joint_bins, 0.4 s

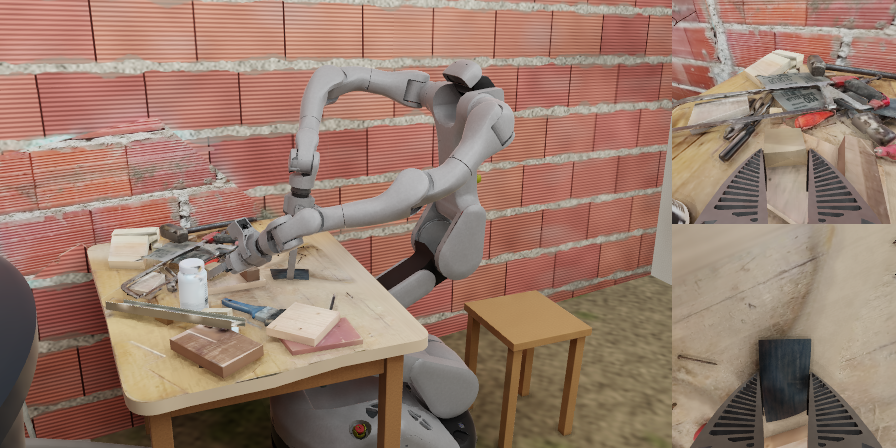R joints 18 -15 -128 -89 5 2 56, 519 -28 20, 14 -4 -99, 30 95 0, 60. L joints 32 16 45 -42 -19 16 -47, 732 -27 48, 40 -72 -56, -87 -49 1, 56. Camera 985 1693 816, -31 -89 -34, -94 33 0

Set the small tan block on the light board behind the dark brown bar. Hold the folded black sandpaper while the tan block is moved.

128 128 128 128 128 128 128 167 126 126 129 132 128 127 126 140
